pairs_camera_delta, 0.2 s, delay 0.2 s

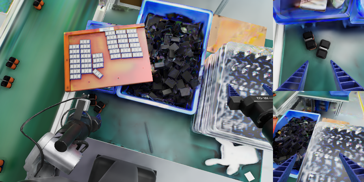R 336 -14 529, 1 -63 78, 100 0 -1, 103. L -191 97 760, 13 -32 94, 97 22 -5, 54. Camera 820, 0 -25 -97

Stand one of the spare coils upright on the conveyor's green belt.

L: position x=+5 y=-1 z=+11 rotation rx=+0.1 ry=+0.0 rz=+0.3
